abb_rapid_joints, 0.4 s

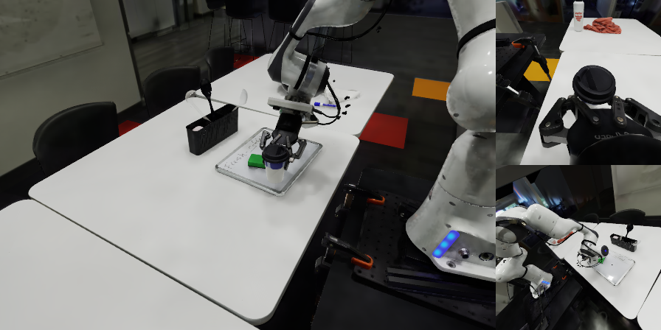R joints -41 43 4 -114 40 112 21, 438 -129 125, -1 81 -59, 100 1 0, 64. Camera 182 573 663, 36 -73 -59, -90 -44 -1
MoveAbsJ [-40.6,42.6,4.3,-113.7,39.7,111.6,21.3], vmax, fine, tool0;
g_MoveTo 63.7;

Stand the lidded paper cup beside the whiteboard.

MoveAbsJ [-46.5,41.9,2.2,-112.4,47.1,111.0,23.5], vmax, fine, tool0;
g_MoveTo 64.6;
